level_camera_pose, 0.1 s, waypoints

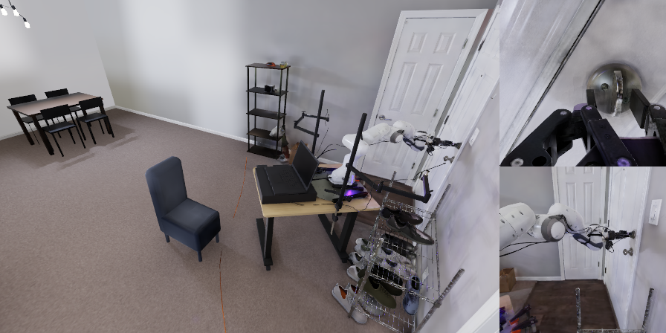R 1793 893 1826, 86 -3 -52, 45 54 71, 39. Camera 1211, 0 52 85, 100 0 0
R948723707586497448545554571039

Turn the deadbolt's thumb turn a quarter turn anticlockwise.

R949724707586500449543554572039
